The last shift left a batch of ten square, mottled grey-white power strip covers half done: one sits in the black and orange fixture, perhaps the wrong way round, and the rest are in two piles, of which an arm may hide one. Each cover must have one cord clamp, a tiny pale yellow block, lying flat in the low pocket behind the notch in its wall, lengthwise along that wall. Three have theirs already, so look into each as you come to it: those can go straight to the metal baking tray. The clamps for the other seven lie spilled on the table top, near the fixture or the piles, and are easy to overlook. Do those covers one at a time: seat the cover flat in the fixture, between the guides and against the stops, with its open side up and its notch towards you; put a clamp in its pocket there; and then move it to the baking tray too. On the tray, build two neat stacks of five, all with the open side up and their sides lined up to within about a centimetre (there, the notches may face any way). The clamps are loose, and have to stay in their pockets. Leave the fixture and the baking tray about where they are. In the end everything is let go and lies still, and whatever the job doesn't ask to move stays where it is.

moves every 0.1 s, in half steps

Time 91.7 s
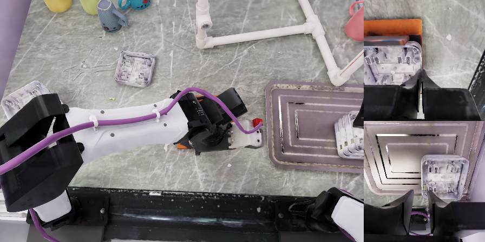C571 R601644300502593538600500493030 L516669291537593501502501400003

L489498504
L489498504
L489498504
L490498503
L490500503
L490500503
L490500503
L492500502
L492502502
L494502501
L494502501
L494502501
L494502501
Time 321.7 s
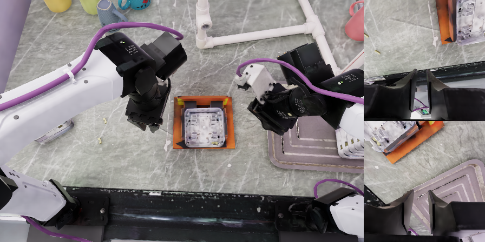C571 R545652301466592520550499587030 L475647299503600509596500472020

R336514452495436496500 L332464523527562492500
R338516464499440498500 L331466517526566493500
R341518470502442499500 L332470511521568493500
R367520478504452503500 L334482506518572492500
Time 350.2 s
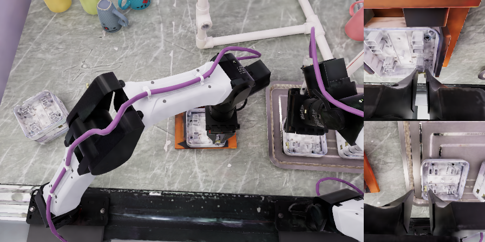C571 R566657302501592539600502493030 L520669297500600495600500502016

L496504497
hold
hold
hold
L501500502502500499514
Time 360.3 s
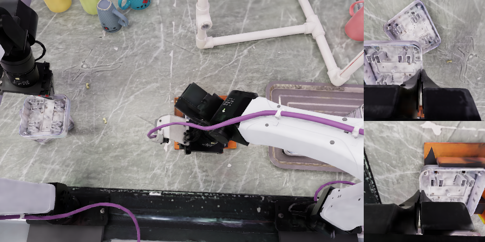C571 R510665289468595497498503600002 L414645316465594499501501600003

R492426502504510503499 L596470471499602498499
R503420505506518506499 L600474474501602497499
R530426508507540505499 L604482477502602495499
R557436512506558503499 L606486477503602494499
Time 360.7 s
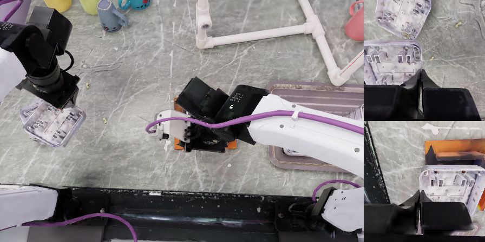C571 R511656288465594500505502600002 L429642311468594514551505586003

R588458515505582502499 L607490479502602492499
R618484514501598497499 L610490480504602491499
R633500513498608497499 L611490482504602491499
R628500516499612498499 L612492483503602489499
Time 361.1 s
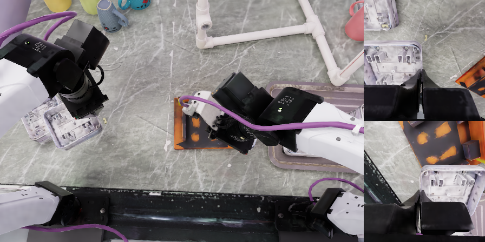C571 R527653290466593515546502589002 L445642306479595525587507549003

R626500517502612499499 L614490482503602489499
R626502517501614497499 L616490481503602489499
R628506516501614497499 L618490482503602489499
R631510514500614496499 L621490483503602489499
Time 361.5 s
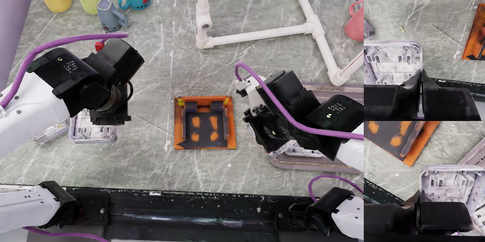C571 R545653292477592531585504553002 L461643301493595529600507499003

R625514510502608495499 L623490486502602487499
R619518507501602493499 L629484490502604487499
R595522506501584493499 L634488489503604485499
R578524505501568493499 L635492487503606485499
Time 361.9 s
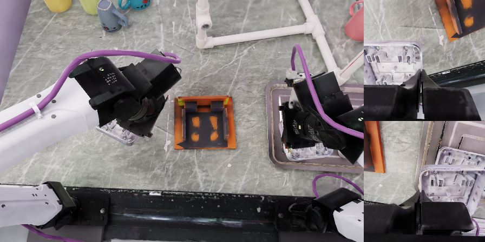C571 R560656293493593537600504508002 L477644296506597525587507451003

R552524503501544493499 L634504482502606483499
R532520505503528494499 L634508482500606484499
R518510508506516494499 L637510483502606483499
R511502512508512493499 L641510481502608483499
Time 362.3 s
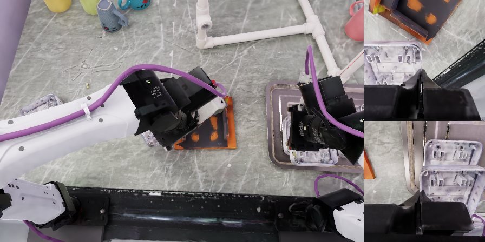C571 R564659292498594535600504497002 L492650292515598515551506414003

R512498514508510493499 L630512482501598481499
R511496512508510493499 L621510483500590479499
R511498512506510494499 L597512489500568479499
R511498512506510494499 L580512492500552479499
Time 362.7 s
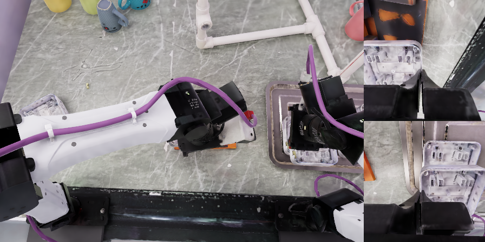C571 R565659293499593536600503495002 L504656289519598507514504401003

R510498510506508494499 L563508497500534479499
R508498507504504495499 L553506500500520479499
R504500503 L546500500500512479499
R502500499 L538500499499506482499
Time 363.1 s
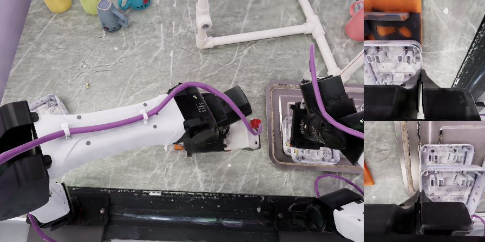C571 R566659294502592539600501492002 L508658289522597506504505400003

L532498496497504483499
L528498493497504486499
L527496492497504486499
L527494492497504486499
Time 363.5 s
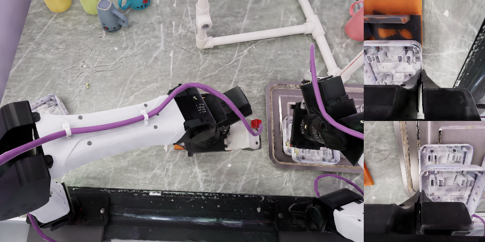C571 R566659294503592539600501491002 L508659289523597506504505400003

L526494493495504487499
L526494493495504487499
L522492495496502489499
L516494496498502492499
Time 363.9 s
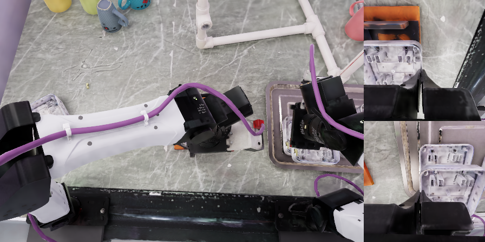C571 R566659294502592539600501492002 L510659289526596504503504400003

L510494497
L506496499
L502496499
hold
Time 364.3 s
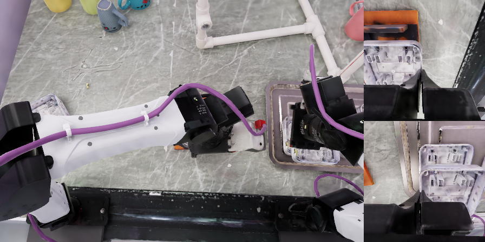C571 R566659294502592539600501492002 L511658288528596503502503400003

L499496503
L499496503
L499496503
L499496503
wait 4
R498502505 L501498502
R500502512 L501502502
R501506522 L499508503501498497499
R502508536 L498516505
R500510546500500500499 L501522506500498496499
R500506553 L501528502
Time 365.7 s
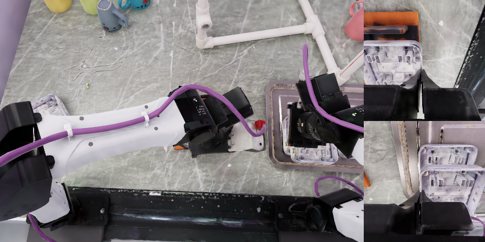C571 R566662295503594534600499493002 L512659288529596504502503400003

R497504552508500502499 L506526499497500495499
R495500549511500503499 L512524498
R495496544511500503499 L515520498
R494500535510500501499 L517518497498500497499
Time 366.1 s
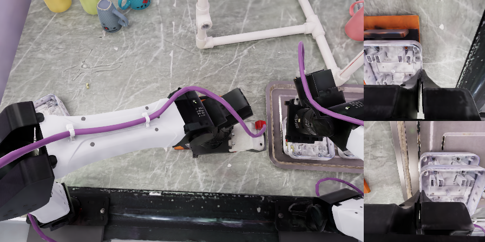C571 R566664298503594534600500493002 L513660288531595504502504400003

R498500529508502502499 L514518497
R498500526508502502499 L514514497
R502500520505502502499 L511514499
R501500518 L509514500
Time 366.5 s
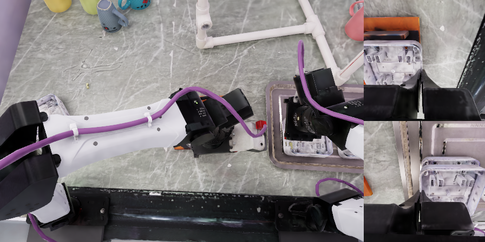C571 R565664300502593536600501493002 L514661289531595504502504400003

R502502512 L509512500
R502502512 L509512500
R502500512 L508510498
R502500512 L506506499
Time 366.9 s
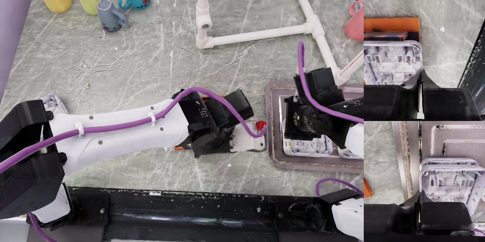C571 R565664300502593537600501493002 L514662289531595504503503400003

R500498509 L506500499
R499498507 L506500499
R498496505 L506500499
R499496503 L504500500
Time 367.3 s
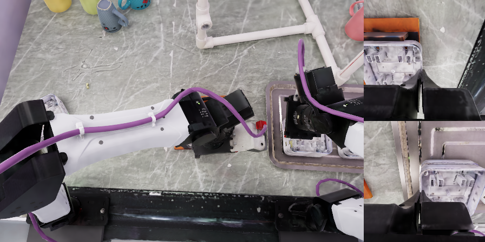C571 R566665301502593537600501493002 L514663289531595504503503400003

L504500500
L504500500
L504500500
L504500500
L504500500
L504500500
L504500500
L504500500
L504500500
R499498503500500500529 L504502500
R499498503500500500529 L504504500
R499492503500500500524 L501508502
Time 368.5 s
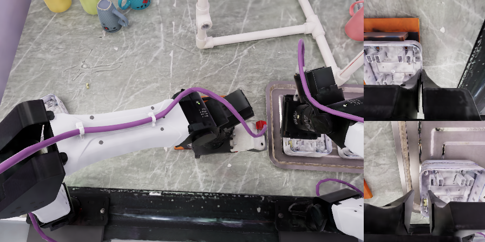C571 R565664301502593537600501493030 L514663289531595504503503400003

R499488503 L500514504500500496499
R500476500 L498522505
R502468495 L497530506500498496499
R506454494 L497532506
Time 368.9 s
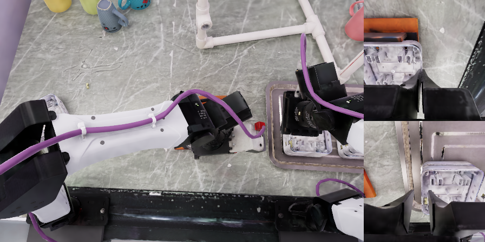C571 R565661302502592538600501493030 L514664288532595503503502400003

R510444494 L496532509502500495499
R521448493 L494528515
R529458491 L495524519
R533478489495498498500 L493516520
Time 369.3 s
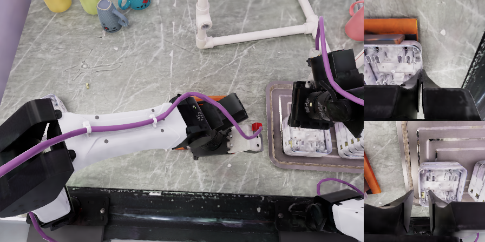C571 R568653304502592540600501491030 L514668288534594502503501400003

R531490490495498498500 L491512521
R517496490495496498500 L493508520
R507496492497496499500 L492506518
R499496494 L492506518
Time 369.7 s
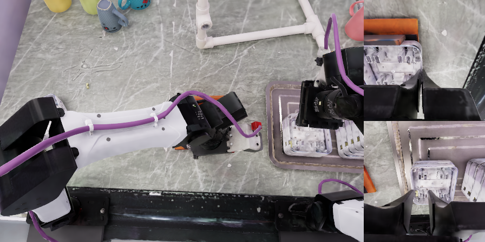C571 R572652304503592538600500491030 L514668289534594501503500400003

R497496495 L491504517505500502499
R497498495 L491506517505500502499
R497496495 L493504516
R498498497 L492502511
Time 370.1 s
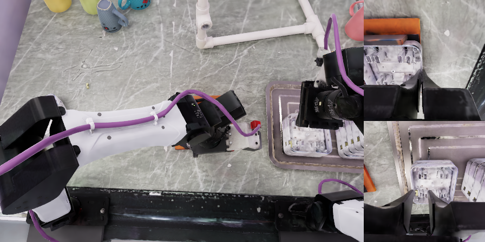C571 R572652303503592538600501491030 L514669290535594502503501400003

R498498497 L493500508
L494500506
L493500504
L493500504
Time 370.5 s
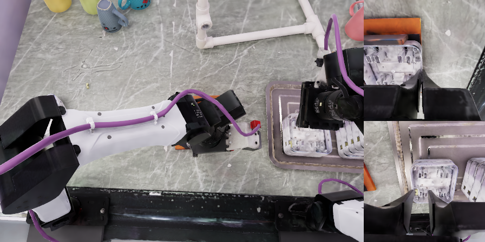C571 R572652303503593538600501491030 L514669290535594502502501400003

L495500503
L494500501
L494498501
L494500501
L494500501
L494500501
L494500501
L496500500
L496500500
L496500500501498502529
L496500500501498502529
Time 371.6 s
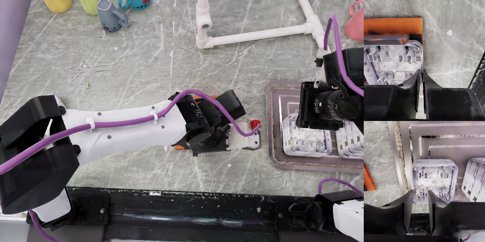C571 R572652303503593538600501492030 L514669292534594504503504400018

L495500498500498500524
L495500487
L497500483494502501500
L501494486495502498500
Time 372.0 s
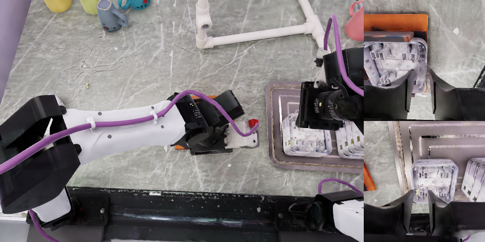C571 R572652303503593538600501492030 L513670293533594506504505400031

L502494487495502498500
L502488487495502498500
L503484489
L502470492
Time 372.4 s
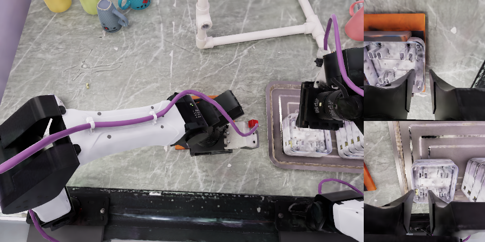C571 R572652303503593538600501492030 L513670292533594505504504400031

L503456494
L505434497
L508420498
L488422502498498501500
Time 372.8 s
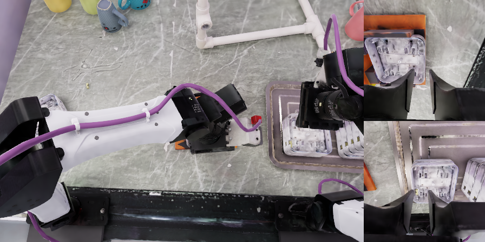C571 R572652303503593538600501492030 L513662292534594505503504400031

L466434505498494505500
L419460515494486515500
L385480528494480522500
L347502542495474528500
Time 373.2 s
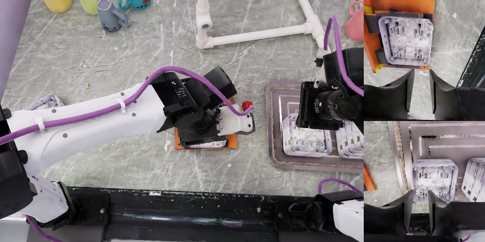C571 R572652303503593538600501492030 L504654295531595506511503401031

L318524544492472534500
L303536546491472537500
L303536548490474540500
L308534545489476538500
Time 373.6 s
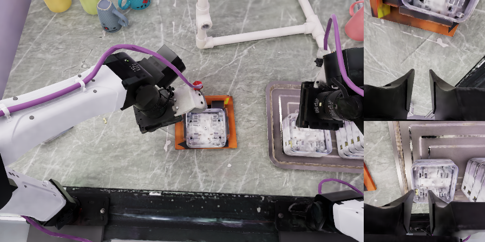C571 R572652303503593538600501492030 L476659304516599505530500405031

L310532542488478536500
L330534533488482532500
L350538526487486530500
L396542515489496525500
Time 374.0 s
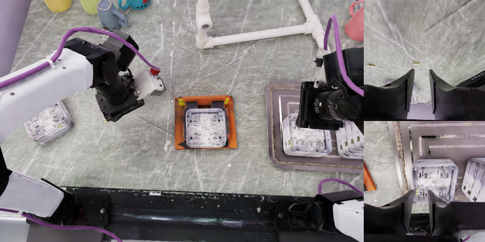C571 R572652303503593538600501492030 L451663312503600504544502410031

L428548506488500520500
L458548494488504516500
L476540495492506511500
L486528499495504507500
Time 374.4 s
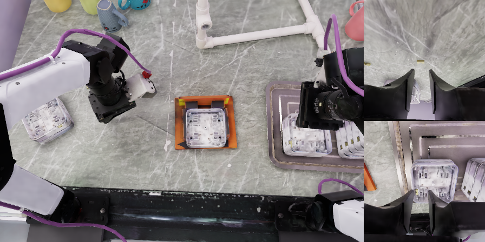C571 R572652303503593538600501492030 L446667312499600501544501410031

L488520500497504506500
L489516497495502507500
L488516495495502507500
L487516493492502507500
